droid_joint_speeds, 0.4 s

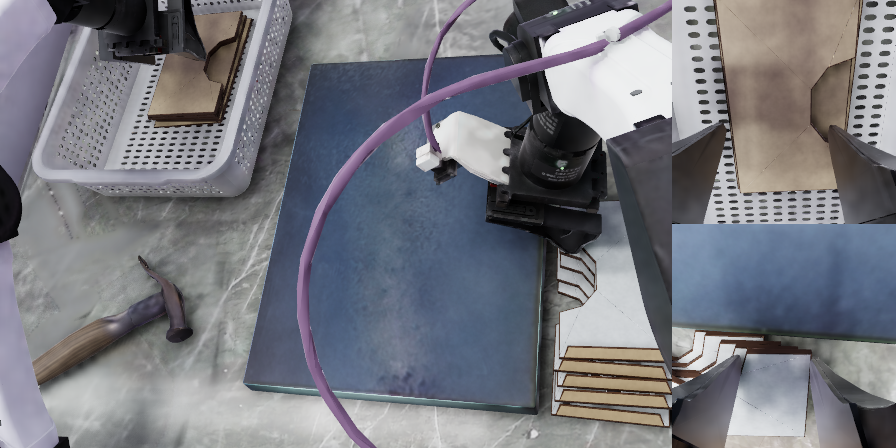R joints 20 113 81 -56 -17 -69, 331 -163 34, -7 29 -96, 100 0 -8, 51. L joints 3 139 124 -45 5 4, 569 324 67, 53 -7 -85, -5 -100 4, 76. Camera -19 -189 717, 43 33 -84, 13 -95 -30

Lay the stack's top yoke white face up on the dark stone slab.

[0.04, 0.01, 0.16, -0.14, 0.00, 0.01, 0.89, 0.04, -0.02, 0.32, -0.37, 0.15, 0.16, 0.12]
